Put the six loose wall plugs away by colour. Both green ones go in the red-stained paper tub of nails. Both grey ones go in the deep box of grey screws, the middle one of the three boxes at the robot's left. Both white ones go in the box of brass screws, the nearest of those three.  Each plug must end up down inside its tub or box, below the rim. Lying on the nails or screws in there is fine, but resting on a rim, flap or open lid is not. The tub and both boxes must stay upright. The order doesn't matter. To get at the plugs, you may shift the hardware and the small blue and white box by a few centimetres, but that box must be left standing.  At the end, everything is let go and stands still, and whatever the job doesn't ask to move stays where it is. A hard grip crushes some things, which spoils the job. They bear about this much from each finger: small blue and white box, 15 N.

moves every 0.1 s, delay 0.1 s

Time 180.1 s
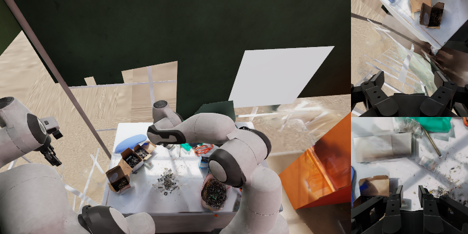C551 R489746397500600495578497437027e553629316 L374686343501600500565499424085e452615252

R581495503497492505500
R580496504497492505500
R580498504498492505500
R579499502498492505500
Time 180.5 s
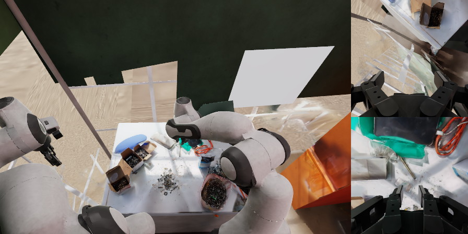C551 R516746400499600491582496443027e562625312 L374686343501600500565499424085e452615252

R578504496498492505500
R576507491498492506500
R573513482498492506500
R571517475498492506500
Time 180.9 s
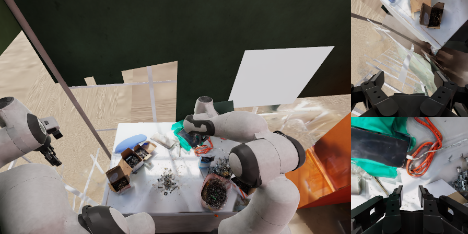C551 R542749401497599488585496448027e568623310 L374686343501600500565499424085e452615252

R566521468498492506500
R562522464499493505500
R550525465500494505500
R540527468500494505500
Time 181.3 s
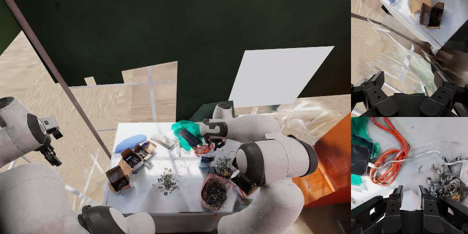C551 R567757391496599484589496454027e574622309 L374686343501600500565499424085e452615252

R523528477501496504500
R511528484501497504500
R501524493501498503500
R497520499501498503500
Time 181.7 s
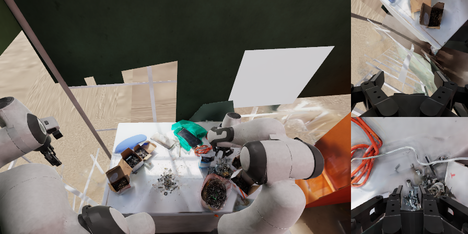C551 R575764384495598483590497457027e576622308 L374686343501600500565499424085e452615252

R496514504501498503500
R496509506501499503500
R497505506501499503500
R497503507501499503500
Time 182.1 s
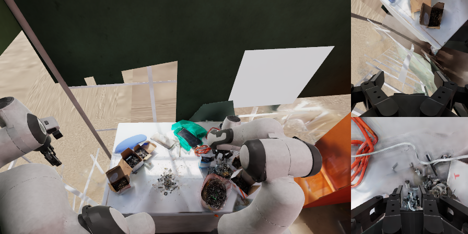C551 R574768383495598483590497457027e577623310 L374686343501600500565499424085e452615252

R497503507501499503500
R497503507501499503500
R497503506
R498502505
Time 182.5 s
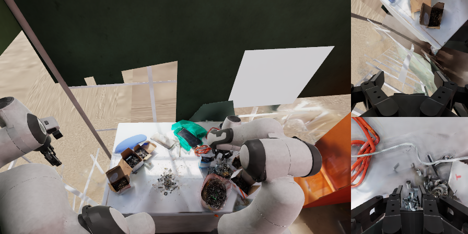C551 R574768383493598484591499458027e577623311 L374686343501600500565499424085e452615252

R499502504
R500501503
R500500502
hold
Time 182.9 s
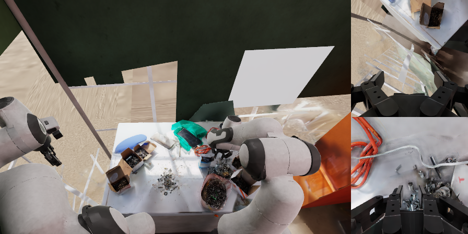C551 R574769384492598484591500458027e577624311 L374686343501600500565499424085e452615252

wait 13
R500503498
R500507498
R499511498
R499515497
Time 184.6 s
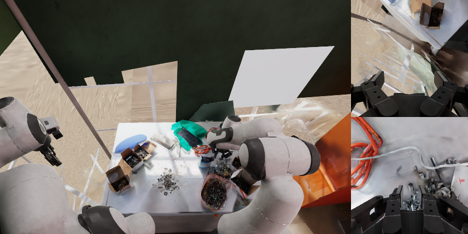C551 R574769384492598484591500458027e577624312 L374686343501600500565499424085e452615252

R499514498
R500515499
R500515500
R500513501
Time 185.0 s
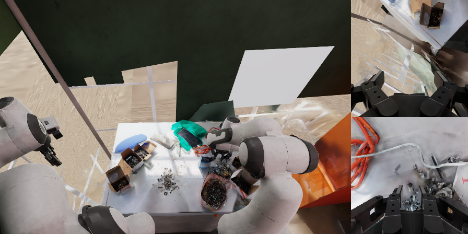C551 R573772383492598482591500458027e577625314 L374686343501600500565499424085e452615252

R500513501
R500513501
R500513500
R500512500
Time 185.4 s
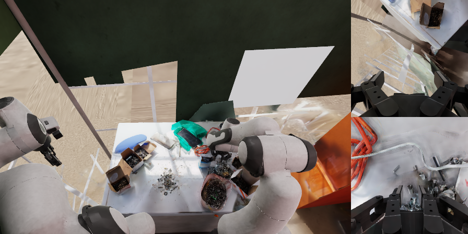C551 R573774383492598482591500458027e577626315 L374686343501600500565499424085e452615252

R500511500
R500509500
R500507501
R500506501
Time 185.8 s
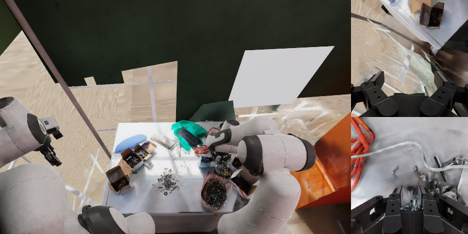C551 R573776382492598482591500458027e578627316 L374686343501600500565499424085e452615252

R500505502
R501505502
R501505502
R501505501
R501504500
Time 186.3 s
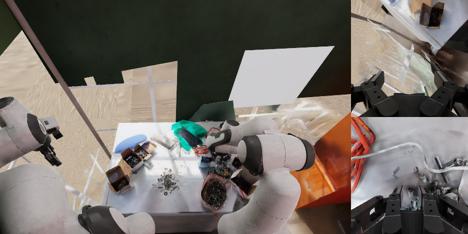C551 R573777383492598483591500458027e578627317 L374686343501600500565499424085e452615252

hold
hold
hold
R501501500500500499473
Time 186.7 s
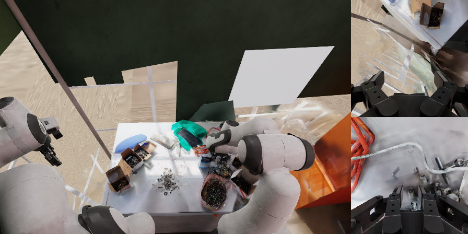C551 R573777383492598484591501458027e578627317 L374686343501600500565499424085e452615252

R501501500500500499473
R499501501501500499477
R495501502501499500487
R496501501500500500491
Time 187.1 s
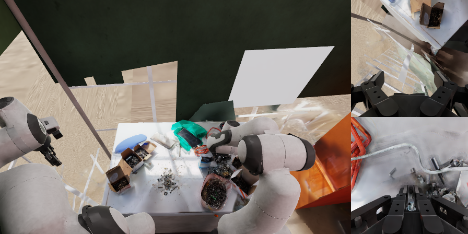C551 R574777383492598484591500458009e578627317 L374686343501600500565499424085e452615252

R498501500500500500491
R500501499499501500491
hold
hold
hold
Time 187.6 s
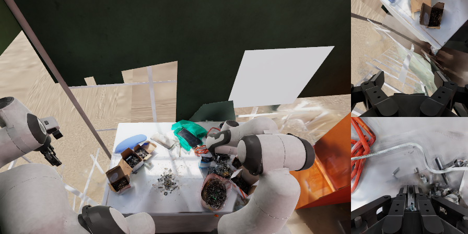C551 R573777383492599485591500458009e577627317 L374686343501600500565499424085e452615252

hold
hold
hold
R501492501
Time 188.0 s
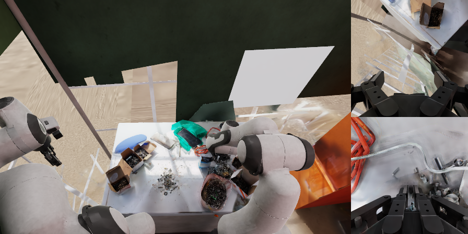C551 R573777383492599485591500458009e577627317 L374686343501600500565499424085e452615252

R502483502
R500464507
R498444512
R479433524502503499491
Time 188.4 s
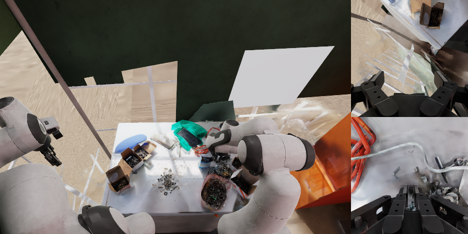C551 R573775383492598483591500458009e577626316 L374686343501600500565499424085e452615252

R461429531503505498491
R442434534503506497491
R430441534502507497491
R422450526502508497491
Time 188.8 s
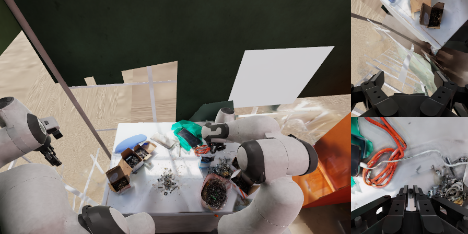C551 R558757394493599486588499452009e573623310 L374686343501600500565499424085e452615252

R420457518502509497491
R420464503502509497491
R420469491502509497491
R422474477502508497491
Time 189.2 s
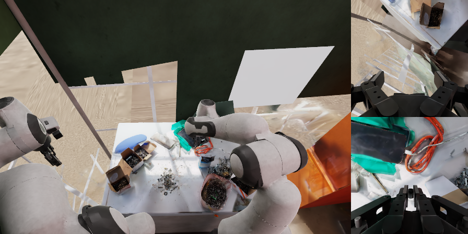C551 R535750398494599488584499445009e567622309 L374686343501600500565499424085e452615252

R424477468502508497491
R426478462503508497491
R428478460503508497491
R429479458504508497491
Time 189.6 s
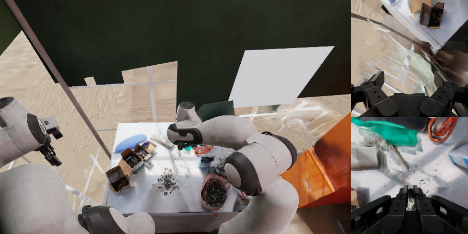C551 R506746387495599489578497438009e561622306 L374686343501600500565499424085e452615252

R429480458504508497491
R429480459505508497491
R428481462505509498491
R426481465505509499491
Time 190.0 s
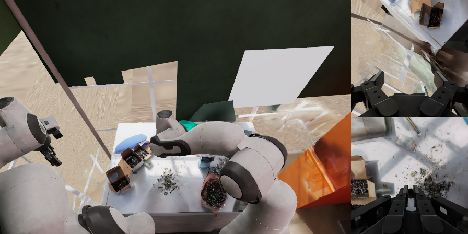C551 R486744375498600491573496432009e556622303 L374686343501600500565499424085e452615252

R424482467505509499491
R422484468504508499491
R420487468503508499491
R419489467502508498491
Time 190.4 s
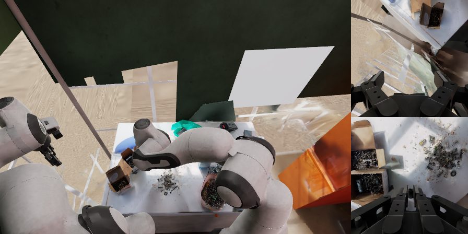C551 R464740362498600496567499426009e549623302 L374686343501600500565499424085e452615252

R419489468502508498491
R424501471502508498491
R429513474502508498491
R449532484501506498491
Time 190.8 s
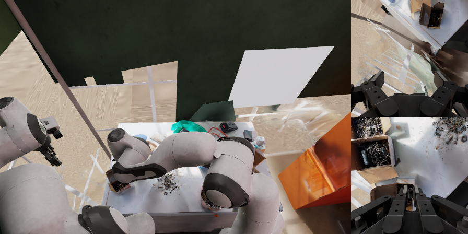C551 R440740350498600499561500421009e540628304 L374686343501600500565499424085e452615252

R467546493500504498491
R483548503
R491543509
R493528510
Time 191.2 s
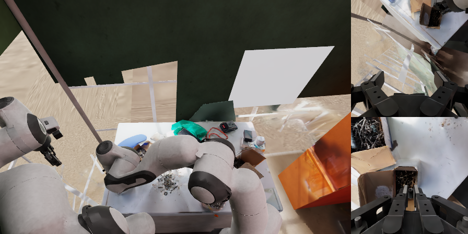C551 R431756345501600498557498418009e530637309 L374686343501600500565499424085e452615252

R493514508
R493501506503499501491
R493493505503499501491
R494489505503499501491
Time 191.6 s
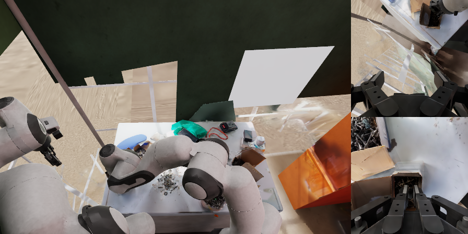C551 R431762345501600497557497418009e527640312 L374686343501600500565499424085e452615252

R494489505503499501491
R495490505503499501491
R496491504
R497491503
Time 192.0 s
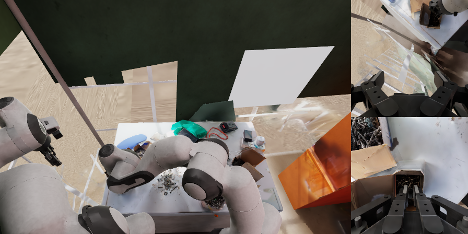C551 R430762346500600498557499418009e527640312 L374686343501600500565499424085e452615252

R499493502
R501494501
R503495501
R504497500
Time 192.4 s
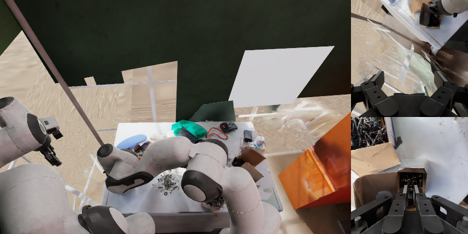C551 R429760347500600500557500418009e527640311 L374686343501600500565499424085e452615252

R504499499
R504501498
R504501497
R503501498
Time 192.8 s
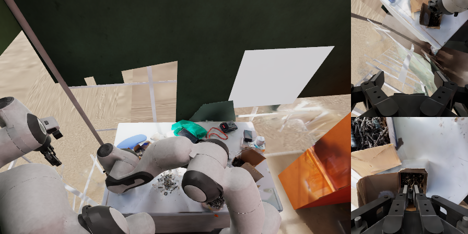C551 R429760347500600500557501418009e527640311 L374686343501600500565499424085e452615252

R502500499
hold
hold
hold
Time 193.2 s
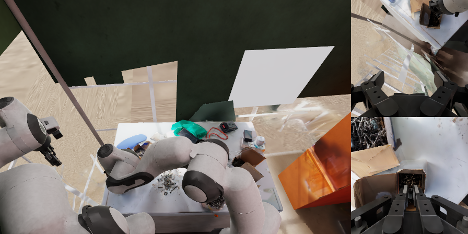C551 R430760347500600500557500418009e527640311 L374686343501600500565499424085e452615252

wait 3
R500504500
R500507500
R500511500
R499515500
R498516501
R496516501
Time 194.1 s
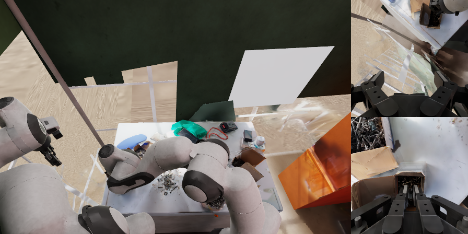C551 R431761347501600500557500418009e527640311 L374686343501600500565499424085e452615252

R494515501
R493513501
R493511501500500501516
R493509501500500501516
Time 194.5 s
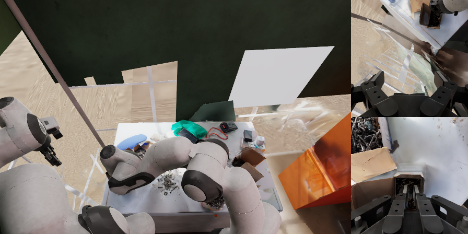C551 R432763346500600500557500418010e527640311 L374686343501600500565499424085e452615252

R493508501500500500516
R494507501500500500507
R494493501
R494478501
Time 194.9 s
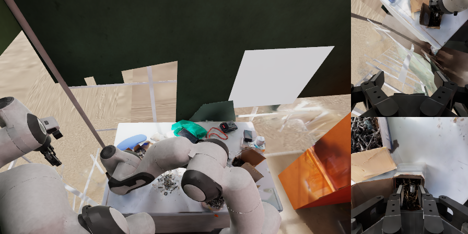C551 R431764346500600500557499418026e527640311 L374686343501600500565499424085e452615252

R502452504
R512430504500501499500
R541433508499505498500
R566444511498507498500
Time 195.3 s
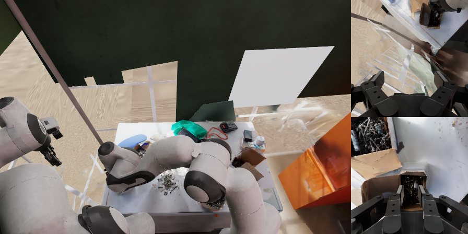C551 R431754349499600501557501418026e530637309 L374686343501600500565499424085e452615252

R588466513498509498500
R601482512498510497500
R604490510498511497500
R601491509499511499500
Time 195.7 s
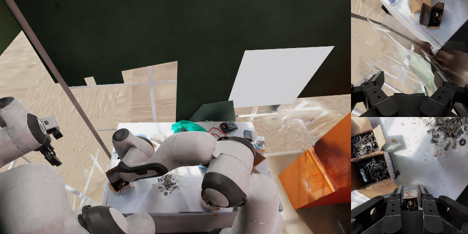C551 R452744357502600501549500413026e542626303 L374686343501600500565499424085e452615252

R598490509500510500500
R596488509500510500500
R595487509501510500500
R593487509501511500500
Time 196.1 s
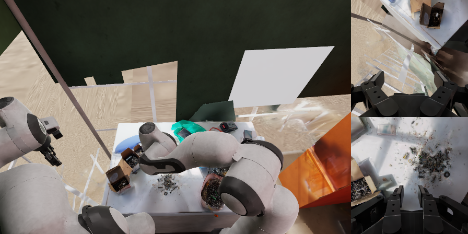C551 R484742364505600499539498408026e555619294 L374686343501600500565499424085e452615252

R592487510501511500500
R591488510501510500500
R590488511501510501500
R588489511501510501500
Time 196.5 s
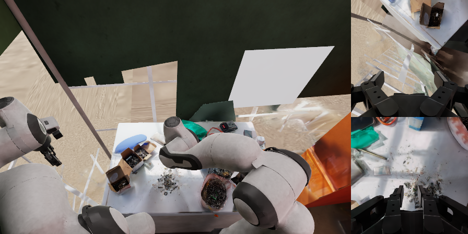C551 R509740370507600500530498405026e562616287 L374686343501600500565499424085e452615252

R587489512501510501500
R586489512501510501500
R586490514501510500500
R586490515502510500500
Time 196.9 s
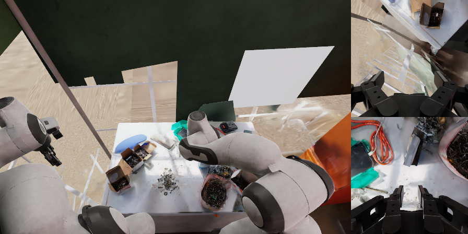C551 R536738377507600499519498402026e568614282 L374686343501600500565499424085e452615252

R586493515502510499500
R585495516502509498500
R573511513501507498500
R561527511501506498500
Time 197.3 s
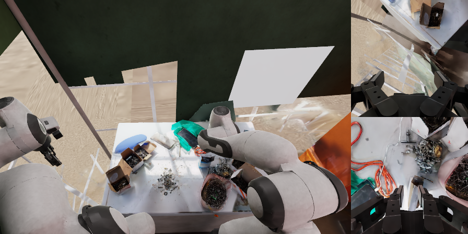C551 R566737383508600500507500400026e572614283 L374686343501600500565499424085e452615252

R539544508500503499500
R523557505
R511563503
R506563503
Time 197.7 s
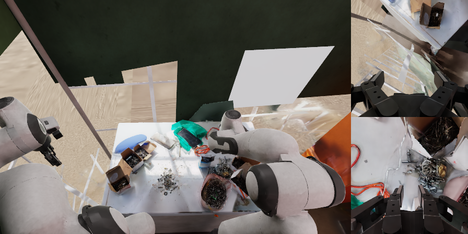C551 R576750385508600501504501400026e573616291 L374686343501600500565499424085e452615252

R505557503
R506550504
R506537504
R505526504
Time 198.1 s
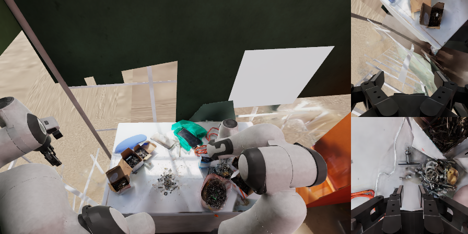C551 R577765384508600500506500400026e573619303 L374686343501600500565499424085e452615252

R504514505
R503506506
R503502507
R503501507
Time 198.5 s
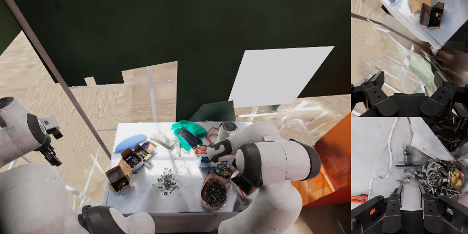C551 R577768384508600500506499400026e573621307 L374686343501600500565499424085e452615252

R502501505
R501502503
R500503501
R499502500
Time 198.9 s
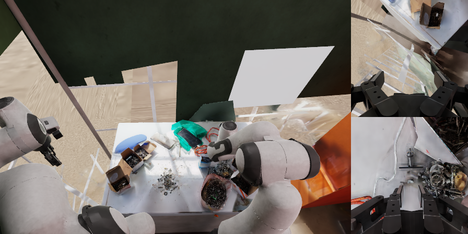C551 R578768386509600500505500400026e573622308 L374686343501600500565499424085e452615252

hold
hold
hold
hold
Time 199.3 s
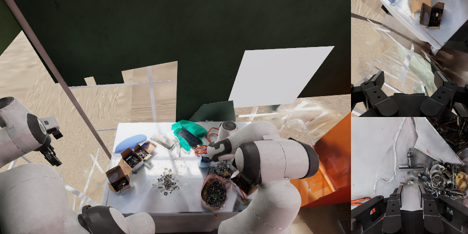C551 R578769386509600500504500400026e573622308 L374686343501600500565499424085e452615252

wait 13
R500503499
R501507500
R501507500
R501511500
R501515500
R501515500
R501517502
